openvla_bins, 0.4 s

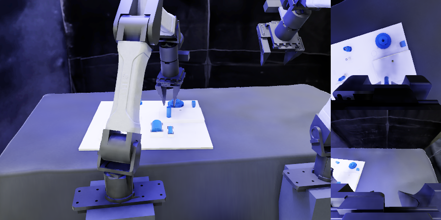R 346 -152 982, -10 40 91, 99 -5 13, 74. L 12 -25 1041, 8 79 61, 96 10 -25, 31. Camera 441, 0 -93 -38

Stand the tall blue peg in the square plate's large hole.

128 128 128 128 128 128 255 128 129 128 127 128 128 107
